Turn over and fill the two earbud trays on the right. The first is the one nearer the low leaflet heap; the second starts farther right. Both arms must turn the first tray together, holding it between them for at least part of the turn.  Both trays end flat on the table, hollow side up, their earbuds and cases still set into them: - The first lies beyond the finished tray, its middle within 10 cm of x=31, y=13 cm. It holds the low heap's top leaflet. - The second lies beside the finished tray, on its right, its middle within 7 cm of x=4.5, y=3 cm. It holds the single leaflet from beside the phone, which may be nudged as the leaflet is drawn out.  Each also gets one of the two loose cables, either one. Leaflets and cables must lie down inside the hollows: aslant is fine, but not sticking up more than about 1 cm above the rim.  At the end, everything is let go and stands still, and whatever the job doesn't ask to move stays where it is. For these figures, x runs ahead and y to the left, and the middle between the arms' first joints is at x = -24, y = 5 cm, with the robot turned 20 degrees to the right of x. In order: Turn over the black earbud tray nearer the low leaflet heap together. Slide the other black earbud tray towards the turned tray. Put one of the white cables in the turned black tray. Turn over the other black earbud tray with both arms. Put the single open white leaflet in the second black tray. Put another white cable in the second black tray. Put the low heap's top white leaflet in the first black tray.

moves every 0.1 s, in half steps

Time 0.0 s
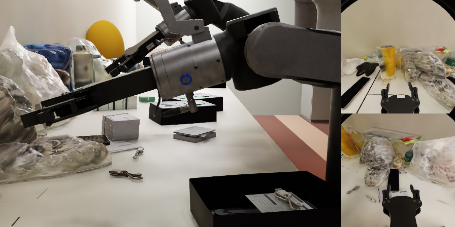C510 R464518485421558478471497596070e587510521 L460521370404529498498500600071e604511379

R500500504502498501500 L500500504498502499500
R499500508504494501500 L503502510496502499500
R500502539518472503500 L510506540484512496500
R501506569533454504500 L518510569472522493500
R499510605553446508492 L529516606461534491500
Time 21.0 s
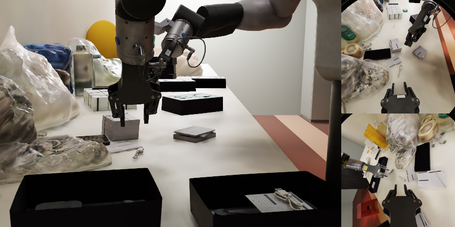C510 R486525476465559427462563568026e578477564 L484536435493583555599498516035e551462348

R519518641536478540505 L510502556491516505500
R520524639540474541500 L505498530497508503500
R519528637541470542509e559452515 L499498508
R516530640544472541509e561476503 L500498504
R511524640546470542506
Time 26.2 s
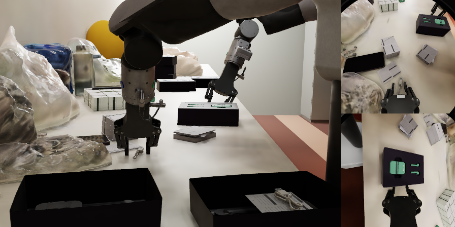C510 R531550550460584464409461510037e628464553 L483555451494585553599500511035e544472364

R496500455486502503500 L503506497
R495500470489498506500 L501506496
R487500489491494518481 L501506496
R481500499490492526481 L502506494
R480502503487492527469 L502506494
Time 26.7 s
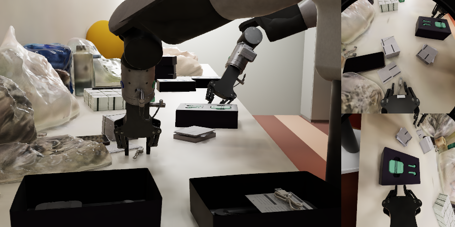C510 R529550545452576456413451510021e629467551 L483555451494585553599500511035e544472364

R476502501487492527479 L503506497
R481504499492494520491 L503506497
R488502497495496513500 L501506496
R493500497498498506500 L501506496
L502506494
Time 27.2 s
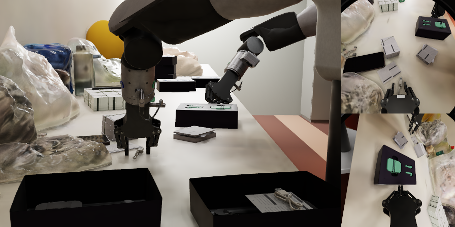C510 R525550545444565449421439509000e627473549 L483555451494585553599500511035e544472364

L502506494
L503506497
L503506497
L501506496
L501506496
L502506494
L503504497500500500487
L503504497500500500487
L503504497499500497478
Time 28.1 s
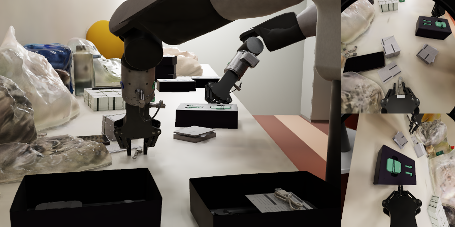C510 R525550545444565448421439509000e627473549 L483555451493585553599501511022e544472364

L504506501499500497485
L502504501500500500482
L502504501500500500483
L503500499500500500483
L503496499
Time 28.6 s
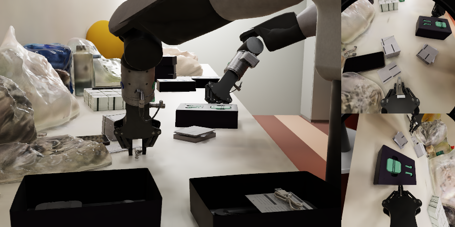C510 R525550545444565448421439509000e627473549 L483555451494585553599500511019e544472364

L503466488501498498490
L498438478500494500490
L488420439501486503490
L489422409502480501490
L487440381502474501490
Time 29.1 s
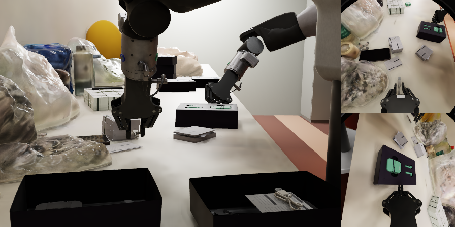C510 R525550545444565448421439509000e627473549 L483542437489585552597499523019e550466351

L488452377503472503490
L491462370501472503490
L496464369502472501490
L496468369502470501490e576490444
L497474367500468500490e577492451
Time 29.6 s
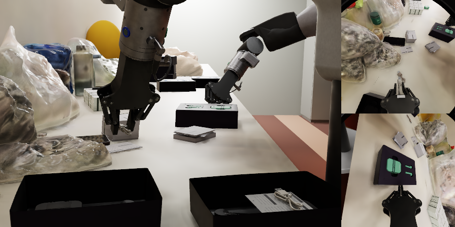C510 R525550545444565448421439509000e627473549 L481534408477584548590500544019e565461335

L500490369500464500490
L498500368500462500490
L501534389498466499490
L497560409498468499490
L503572449501480498490
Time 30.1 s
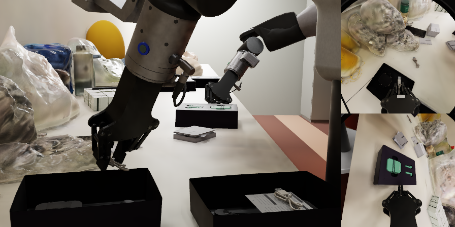C510 R525550545444565448421439509000e627473549 L480540377463585538571500570019e579462329

L502568473501490498490
L501550492
L501536496
L498518499500500500516
L500510500500500500516
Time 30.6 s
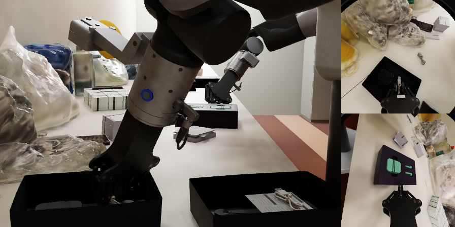C510 R525550545444565448421439509000e627473549 L480550375462585537569499572025e579465330

L499504502500500500513
hold
hold
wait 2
L498494499
L498490499
